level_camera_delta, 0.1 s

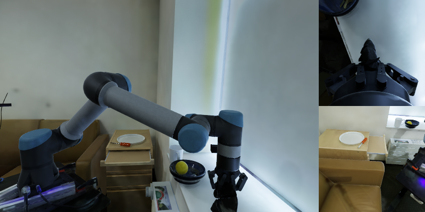R 243 386 521, 0 100 0, 99 0 -12, 25. Camera 527, 0 13 99, 100 -1 0

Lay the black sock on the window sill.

R504515502500500500475
